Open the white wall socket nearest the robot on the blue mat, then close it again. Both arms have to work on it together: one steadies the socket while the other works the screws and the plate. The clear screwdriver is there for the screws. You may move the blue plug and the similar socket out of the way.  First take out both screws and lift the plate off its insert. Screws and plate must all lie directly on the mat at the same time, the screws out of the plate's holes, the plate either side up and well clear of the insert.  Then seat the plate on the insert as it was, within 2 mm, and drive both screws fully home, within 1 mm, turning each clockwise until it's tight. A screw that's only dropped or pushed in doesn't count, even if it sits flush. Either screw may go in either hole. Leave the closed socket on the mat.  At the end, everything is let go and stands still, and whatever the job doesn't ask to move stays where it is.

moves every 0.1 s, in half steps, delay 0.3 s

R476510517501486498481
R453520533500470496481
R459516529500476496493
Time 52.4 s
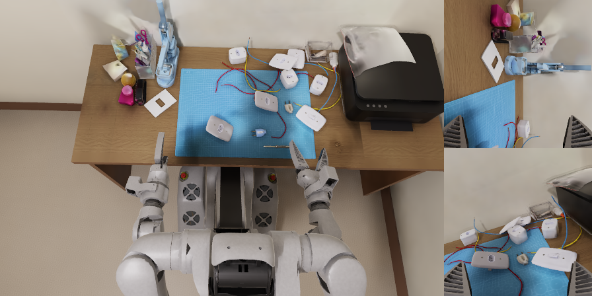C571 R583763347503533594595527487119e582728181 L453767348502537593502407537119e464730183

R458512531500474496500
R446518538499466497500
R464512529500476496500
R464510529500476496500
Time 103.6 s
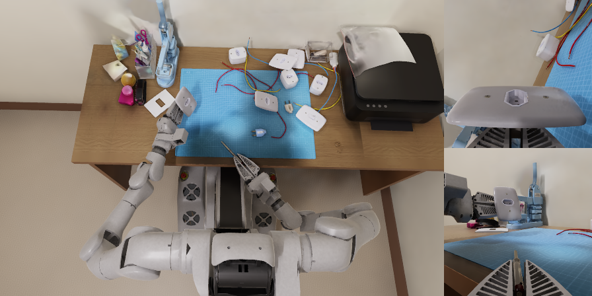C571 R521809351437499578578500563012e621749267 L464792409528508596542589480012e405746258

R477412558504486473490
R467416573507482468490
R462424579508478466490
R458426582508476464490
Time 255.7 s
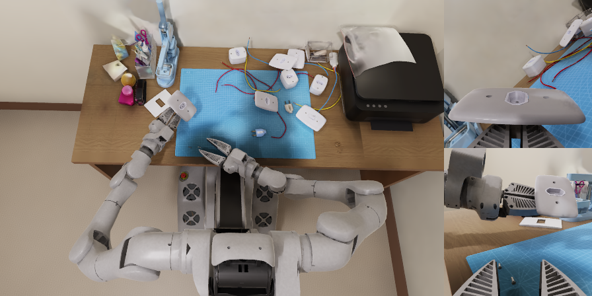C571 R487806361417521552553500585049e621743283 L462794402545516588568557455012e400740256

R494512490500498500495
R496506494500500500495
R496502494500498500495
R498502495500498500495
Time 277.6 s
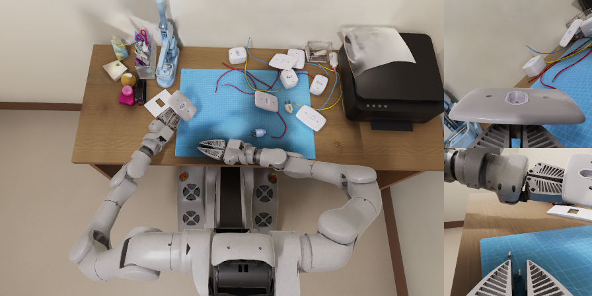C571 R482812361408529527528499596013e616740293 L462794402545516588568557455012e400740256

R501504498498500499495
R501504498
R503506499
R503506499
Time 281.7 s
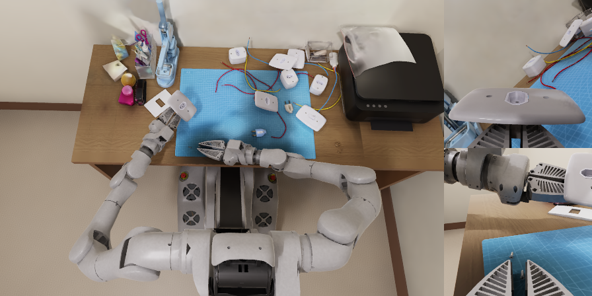C571 R482811360408529526527500596016e616741293 L462794402545516588568557455012e400740256

R512490499
R512490499
R509490500
R503490499
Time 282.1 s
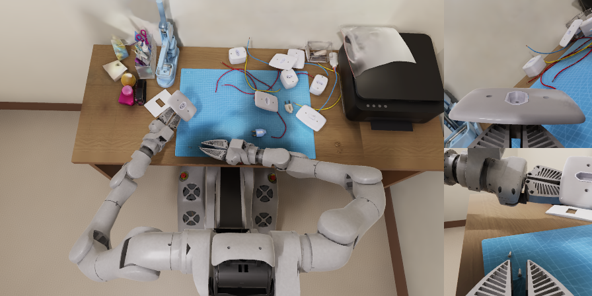C571 R485810360409530527528500596016e619738292 L462794402545516588568557455012e400740256

R498490499
R497490501
R497490501
R498494499
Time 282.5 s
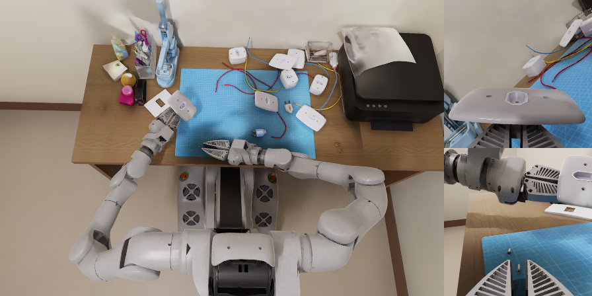C571 R486810360409531527528500596016e620738292 L462794402545516588568557455012e400740256

R500496500
hold
hold
hold
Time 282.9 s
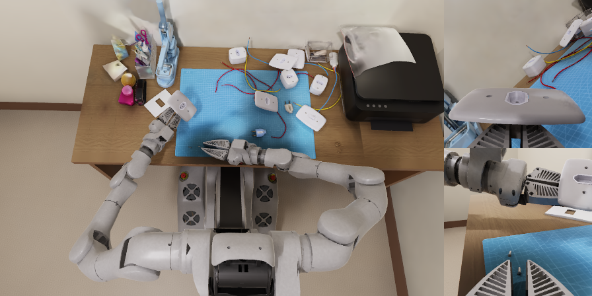C571 R486809360408530527528500596016e620737292 L462794402545516588568557455012e400740256

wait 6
R495504502
R488506503
R483508503
R485510504
R487508505498498499500
R490506506
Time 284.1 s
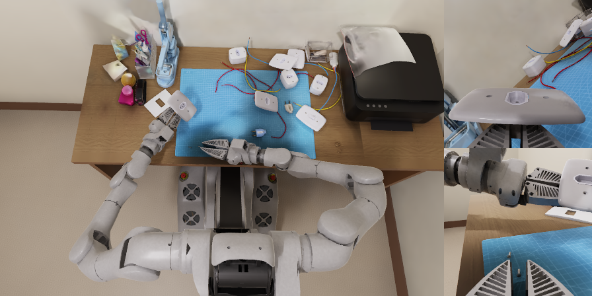C571 R485809360408530526527499596016e619738292 L462794402545516588568557455012e400740256

R492506507
R494506508
R496506505
R498506504
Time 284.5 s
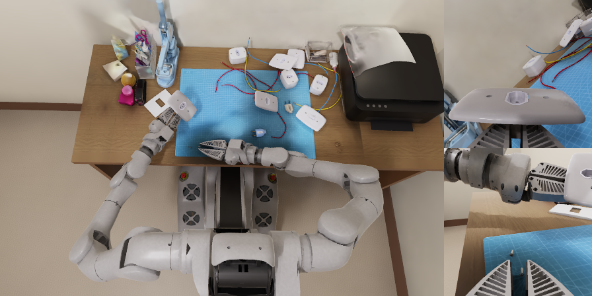C571 R483811360408531525526499597016e617739294 L462794402545516588568557455012e400740256

R499506502
R499508502
R501508503
R502508501
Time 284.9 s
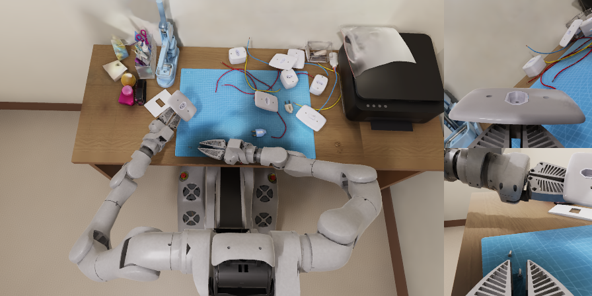C571 R482812361408530525526499597016e616740294 L462794402545516588568557455012e400740256

R502508501
R502508501
R502508501
R502508501
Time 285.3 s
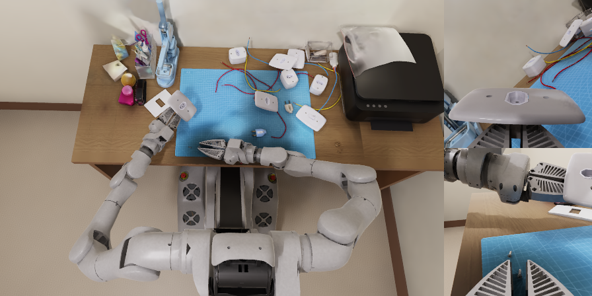C571 R482812361408530525526499597016e616740294 L462794402545516588568557455012e400740256

R502508501
R502508501
R502508501
R502508501
R502508501
R502508501
R502508501
R502508501
R502508501498502499495
R502508501498502499495
R502508501498502499495
R500508500498502499495
R501508498498500499495
R500508496498500499495
R500506496
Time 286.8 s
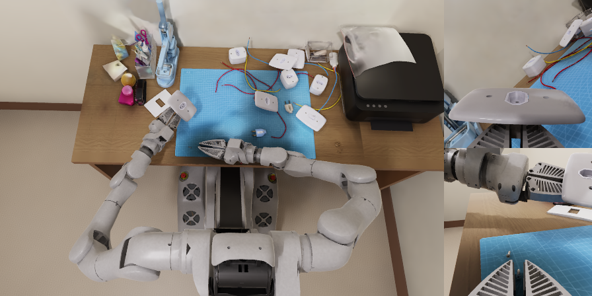C571 R482812362408529526526499596011e616740294 L462794402545516588568557455012e400740256

R500508496
R501508498
R501508498
R501508498
